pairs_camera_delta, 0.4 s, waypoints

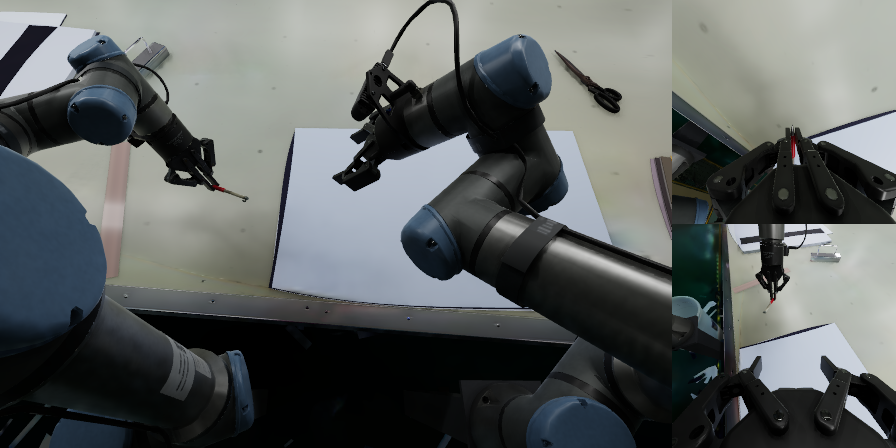R 17 -115 593, -58 15 80, 34 -85 40, 88. L -284 -91 754, 31 57 76, 51 -77 37, 9. Camera 748, 0 -43 -90

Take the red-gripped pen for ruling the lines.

R: position x=-25 y=+1 z=+11 rotation rx=+0.1 ry=-2.1 rz=-3.6 | L: position x=+7 y=+2 z=-7 rotation rx=-0.7 ry=-0.8 rz=-4.9 grip=-9
